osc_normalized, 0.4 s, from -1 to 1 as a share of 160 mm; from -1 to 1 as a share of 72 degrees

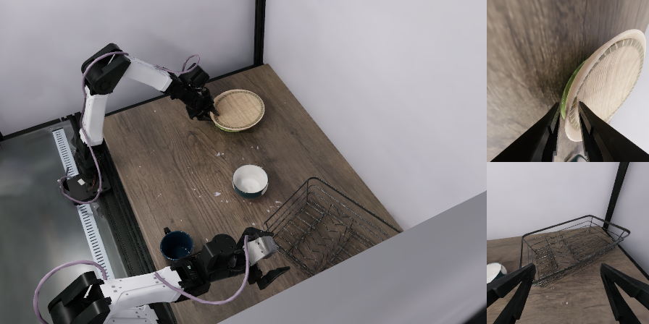R 345 -301 196, 96 -5 -28, -8 -99 -10, 88. L 455 338 35, 55 -9 -83, 83 -10 55, 25. Camera 38 -725 1232, 28 55 -79, 89 -45 0

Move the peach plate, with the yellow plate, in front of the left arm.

[0.000, 0.000, 0.000, 0.000, 0.000, 0.000, -1.00, -0.002, 0.000, 0.006, -0.001, 0.005, 0.000, 0.54]
